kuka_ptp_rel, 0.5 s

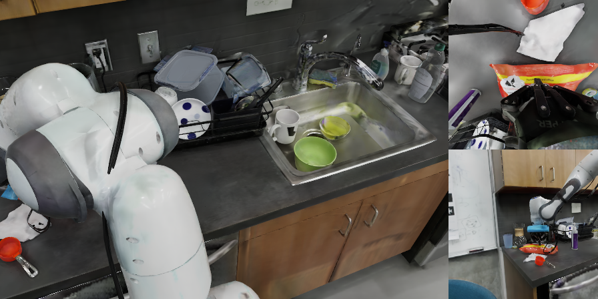R joints 10 19 18 -113 -27 134 83, 580 245 79, 17 -16 -97, 62 78 -2, 0. Camera -219 35 881, 67 -26 -70, -35 -94 2

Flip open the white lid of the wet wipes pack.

PTP_REL {A1 -0.24, A2 -0.05, A3 0.21, A4 -0.11, A5 -0.12, A6 0.21, A7 0.14}
GRIP(0.0)
